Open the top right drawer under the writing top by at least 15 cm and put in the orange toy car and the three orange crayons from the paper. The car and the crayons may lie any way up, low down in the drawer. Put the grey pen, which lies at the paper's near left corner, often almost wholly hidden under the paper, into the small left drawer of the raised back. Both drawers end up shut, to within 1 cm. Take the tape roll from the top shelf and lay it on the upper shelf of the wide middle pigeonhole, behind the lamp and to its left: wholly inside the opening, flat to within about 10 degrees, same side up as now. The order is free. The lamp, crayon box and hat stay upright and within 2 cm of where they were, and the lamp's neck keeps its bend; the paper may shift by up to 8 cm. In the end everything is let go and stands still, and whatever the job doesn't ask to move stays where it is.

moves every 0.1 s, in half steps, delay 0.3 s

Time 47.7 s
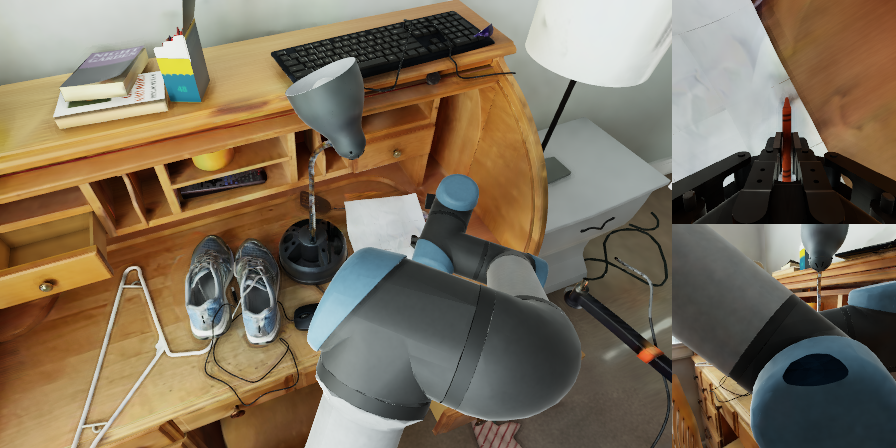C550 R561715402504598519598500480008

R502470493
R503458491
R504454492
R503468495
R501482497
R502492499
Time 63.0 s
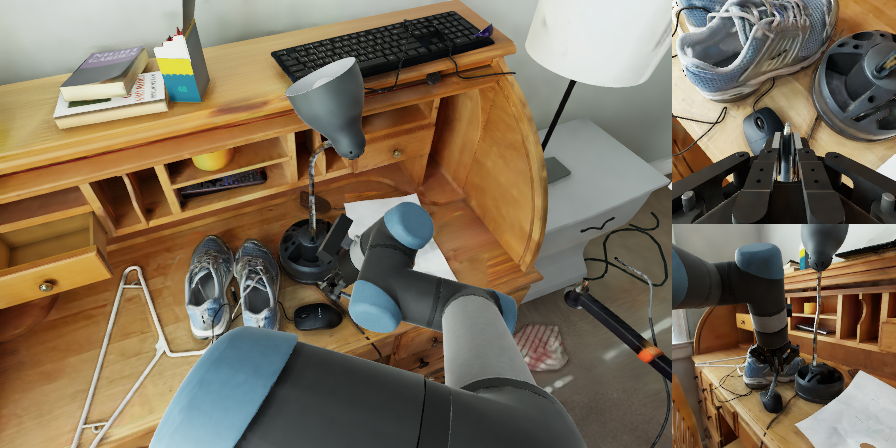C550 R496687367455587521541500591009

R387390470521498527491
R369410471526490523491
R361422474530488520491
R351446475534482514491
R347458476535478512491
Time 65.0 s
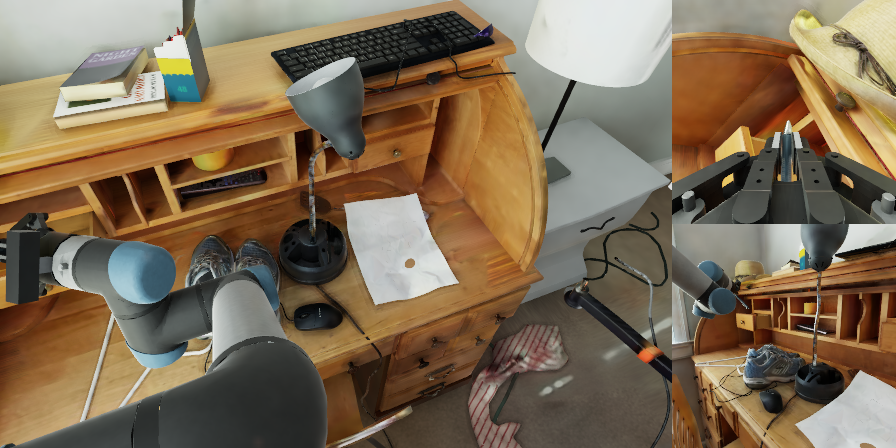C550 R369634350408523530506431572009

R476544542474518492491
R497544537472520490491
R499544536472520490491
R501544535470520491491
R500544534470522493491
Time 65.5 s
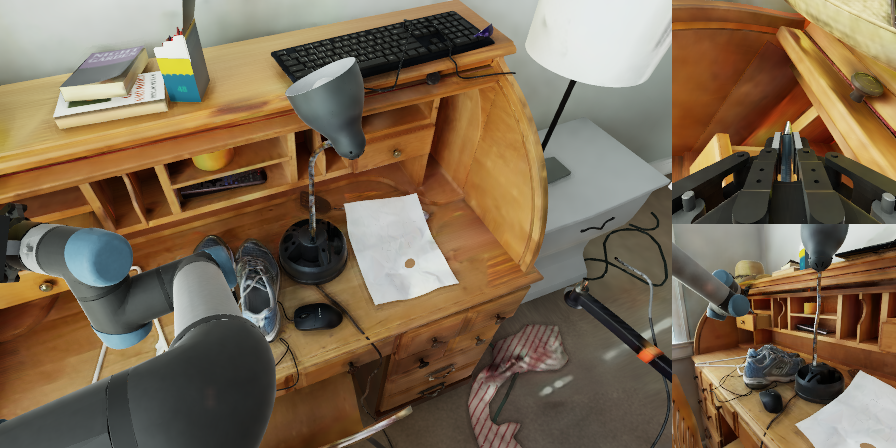C550 R355642360411530535510439578009

R500542534470522491491
R500544534470522491491
R500544534470520491491
R500544534470520493491
R502540531472518492491
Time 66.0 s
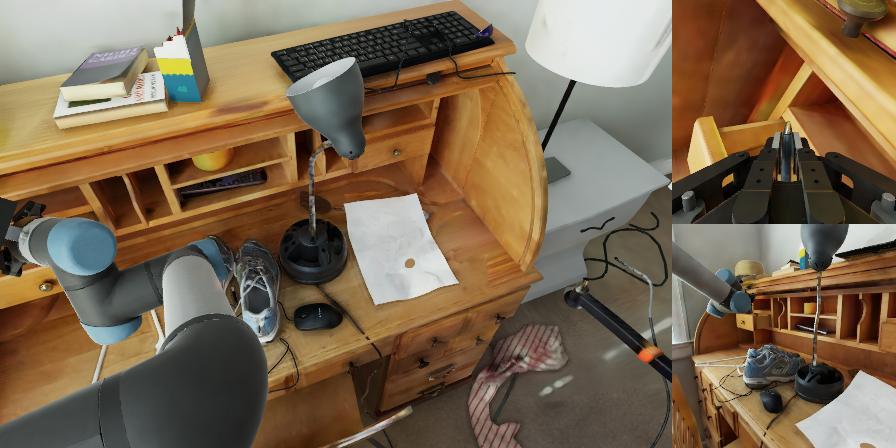C550 R355650368420544540520457588009

R500538527472518492491
R499526517484512495491
R498518507493506498491
R498510501500500500514
R498510501498500501513
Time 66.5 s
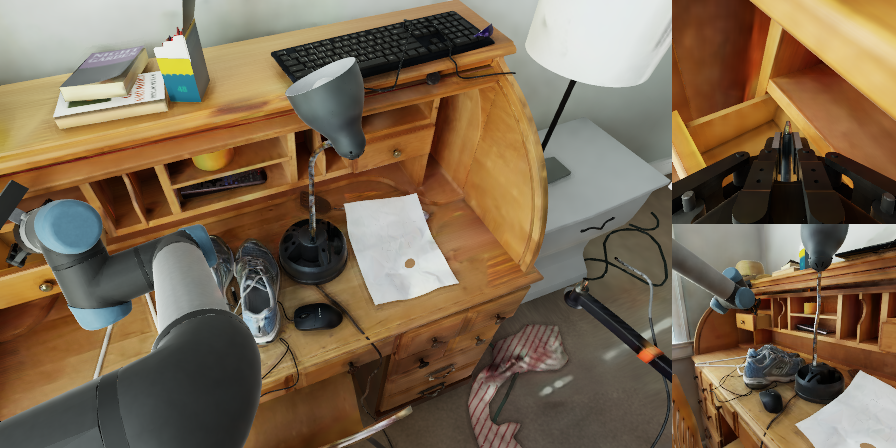C550 R356658375429558541532475591009

R498512501497500499513
R500510500497500499506
R500506500
hold
hold
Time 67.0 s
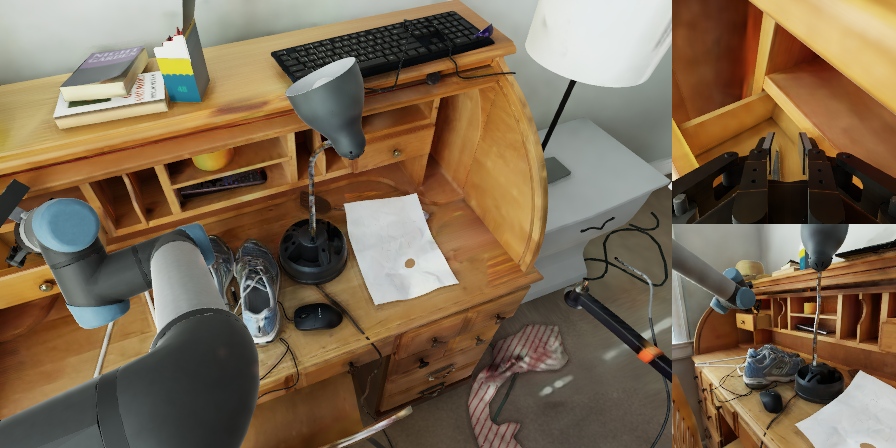C550 R356659376430559541533476591022

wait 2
R522482489
R544464475
R566446464
R571438460
R570442456501506502500
R569450452499510504500
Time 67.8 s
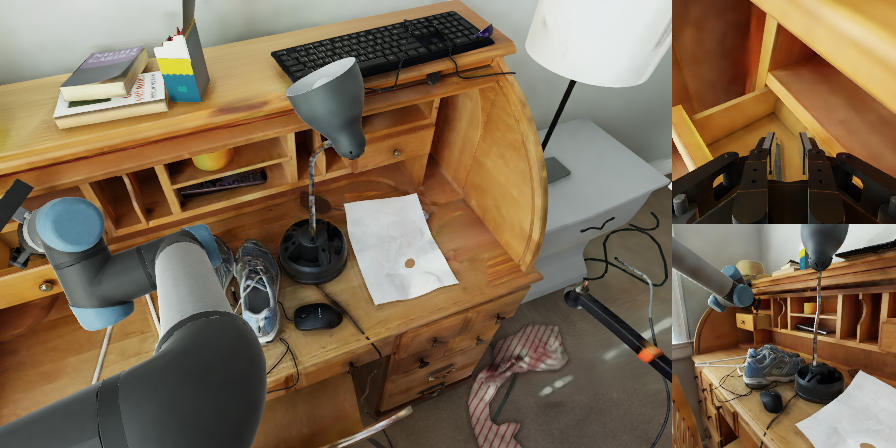C550 R360656373430559540533477592022

R553478455497524509500
R539498460494532513500
R526520458492544515500
R521528455490548516500
R521534453491552518500
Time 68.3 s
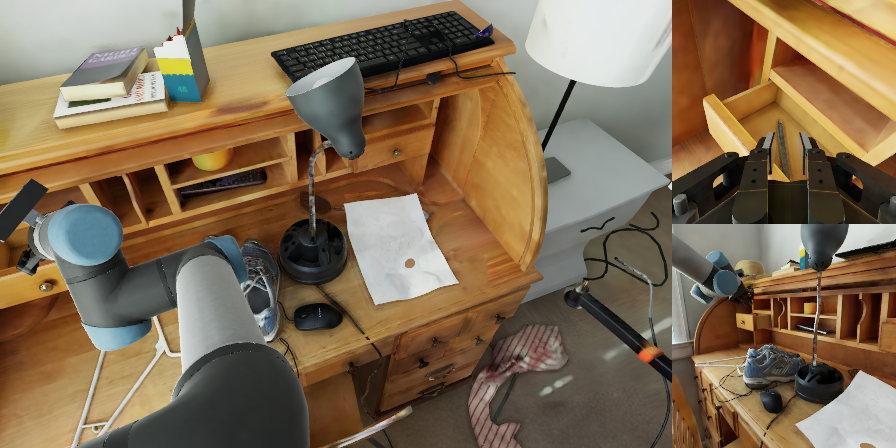C550 R374647363432557546542479588022

R519534454489552518500
R517538461492546515500
R513544468492538513500
R506560487495526510500
R501572497496520508500
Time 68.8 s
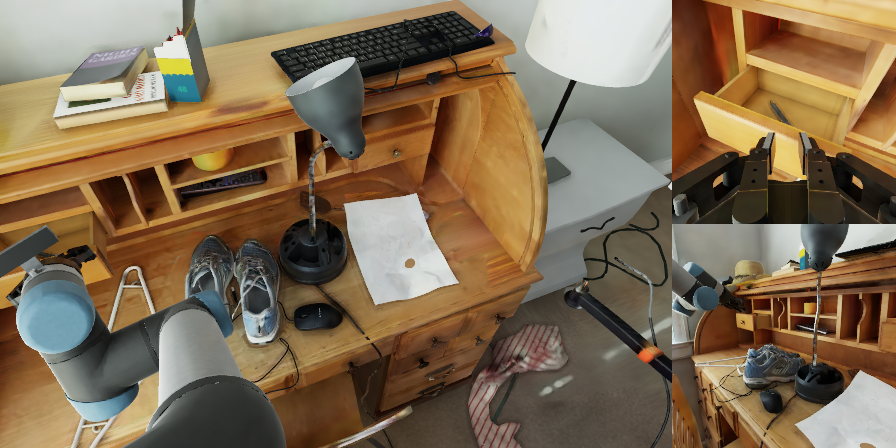C550 R379654354446554565574493567022

R492558515499510503500
R488534527499506503500
R490508522
R497504509
hold
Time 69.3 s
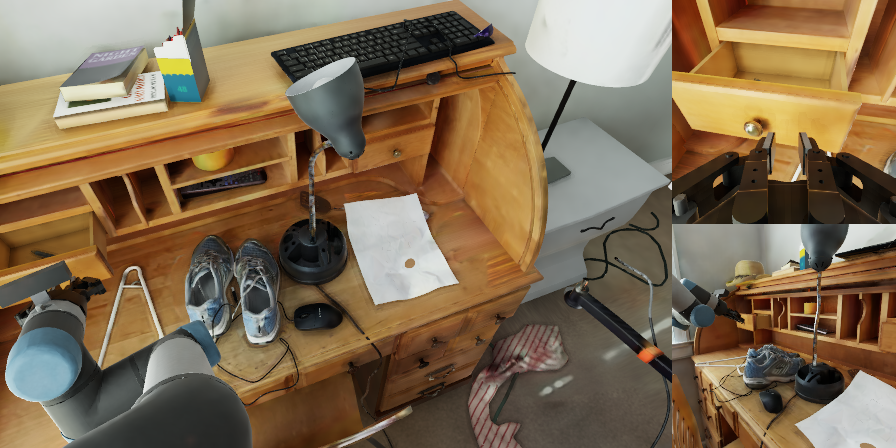C550 R380667353456553572585500553022

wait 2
R495496512
R492496526
R485498545
R481500552
R475500565
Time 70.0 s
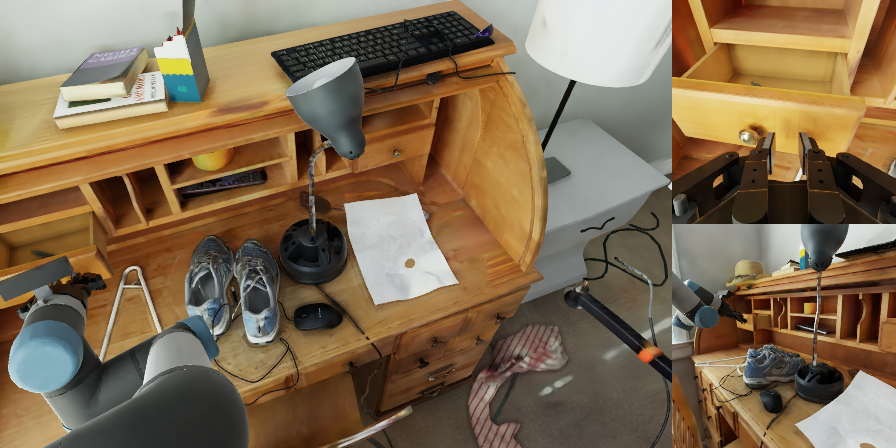C550 R378668356456553572585500552022

R473500572
R476500567
R481502557
R485502543
R487502538
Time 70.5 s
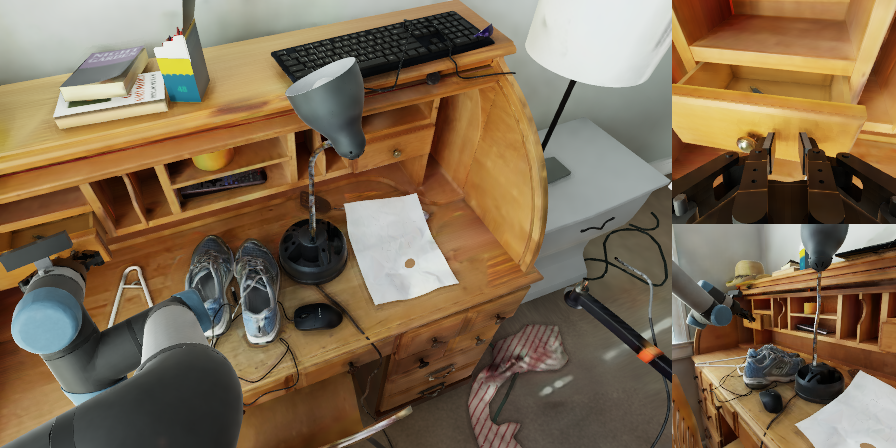C550 R373667369456553572585501552022

R490502528
R492502526
R495502516
R499502509
hold
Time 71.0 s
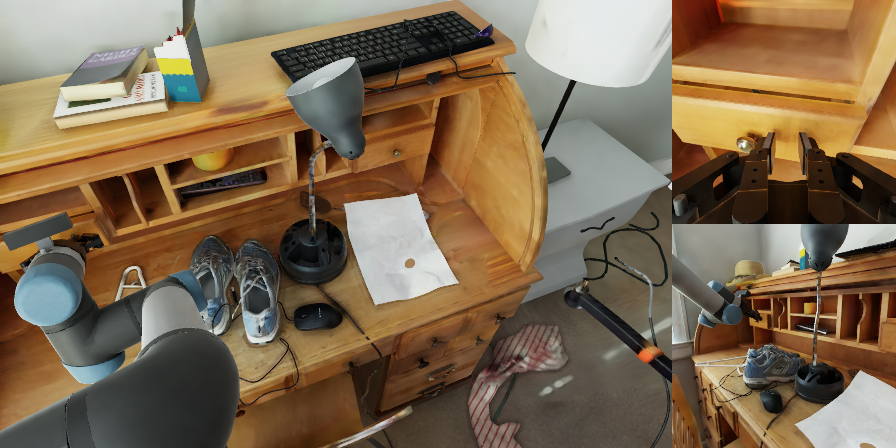C550 R370667378456553572585501552022

hold
R512492479
R522482459
R538468429500500500513
R542458415502500499513
R546452403502500499540
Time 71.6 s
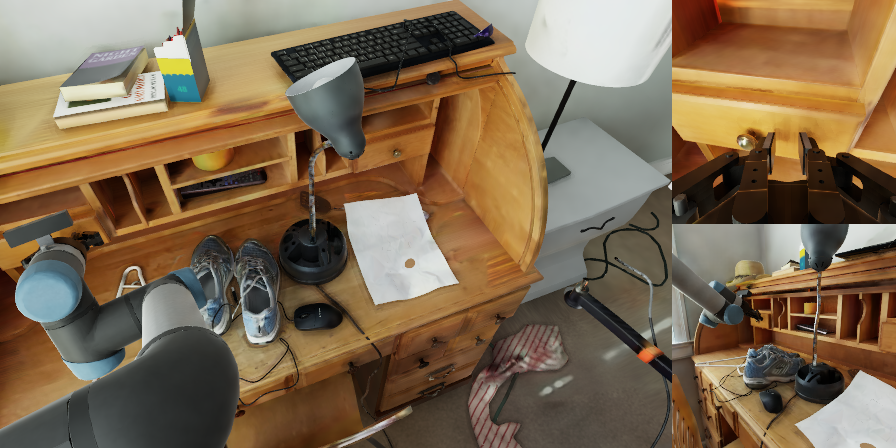C550 R371667378456553572585500552022

R542450404500500500533
R537458419500500500540
R529464434500500500538
R515480463502500499526
R505488484501500502514
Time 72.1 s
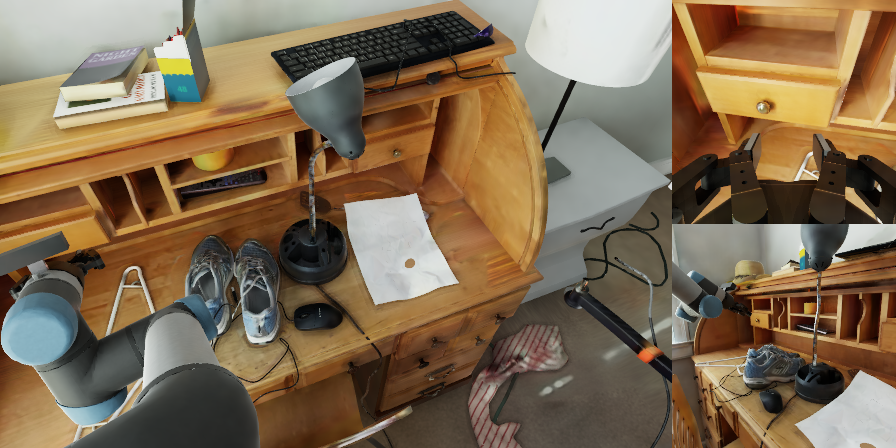C550 R380659359456553572585500552053

R499496498
R499498496
hold
hold
hold
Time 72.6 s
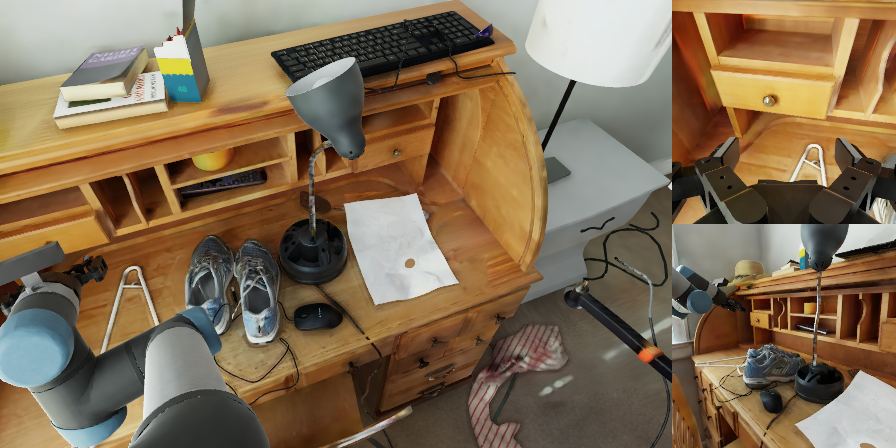C550 R383655353456553572586500552085

hold
hold
hold
hold
hold
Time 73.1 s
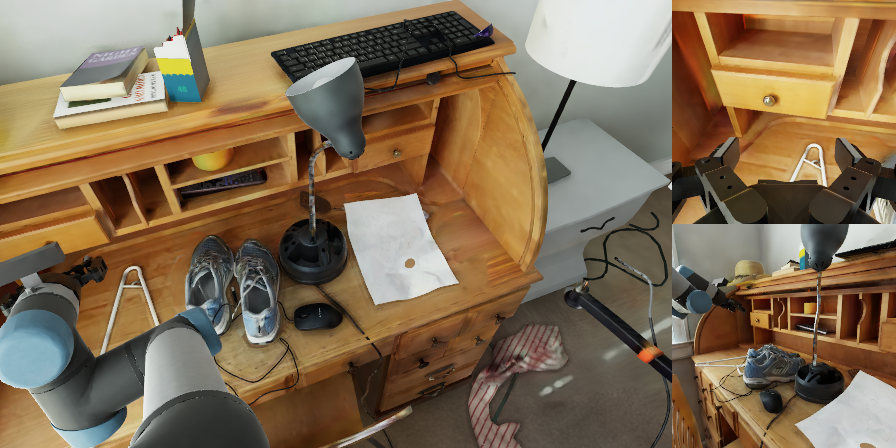C550 R383655353456553572586500552085

hold
hold
hold
hold
hold
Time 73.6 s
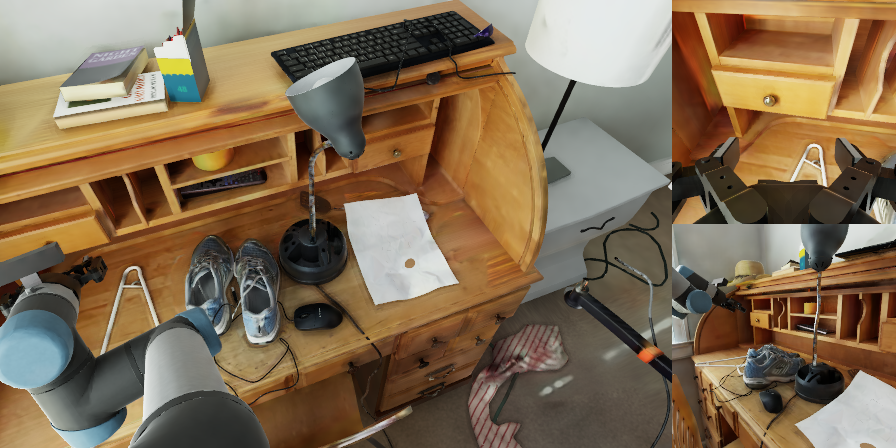C550 R383655352456553573586500552085

hold
hold
hold
hold
hold
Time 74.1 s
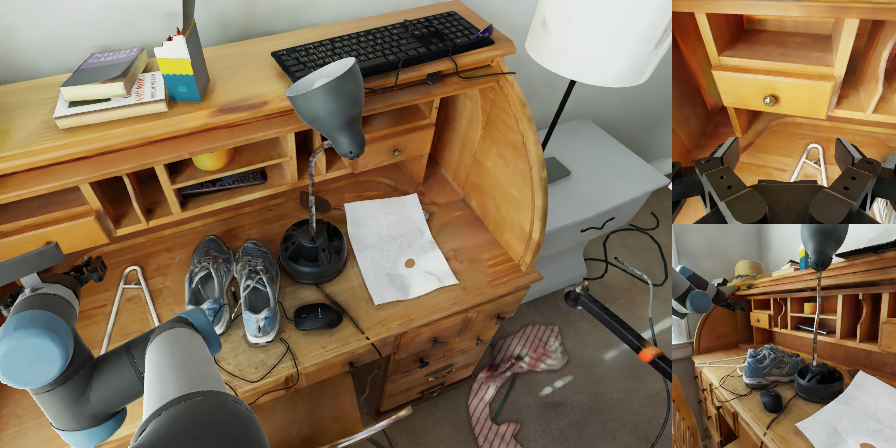C550 R383655352456553573586500552085

done
